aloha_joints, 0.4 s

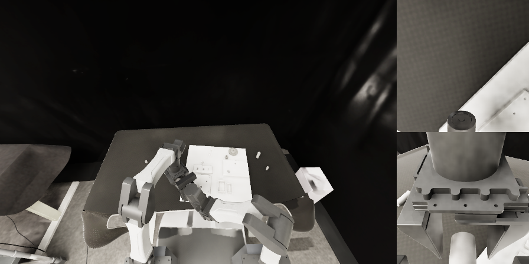R joints 55 102 49 30 18 8, 309 109 70, 76 54 -38, 58 -82 0, 30. L joints -17 112 94 -69 -4 -52, 336 123 83, 7 5 -100, 57 -82 0, 55. Camera -58 20 865, 70 0 -72, -2 -100 -2
[-0.302, 1.962, 1.644, -1.199, -0.071, -0.907, 0.75, 0.961, 1.786, 0.857, 0.523, 0.319, 0.135, 0.40]

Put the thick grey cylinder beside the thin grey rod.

[-0.304, 1.959, 1.603, -1.156, -0.073, -0.906, 0.75, 0.962, 1.787, 0.858, 0.515, 0.326, 0.140, 0.00]
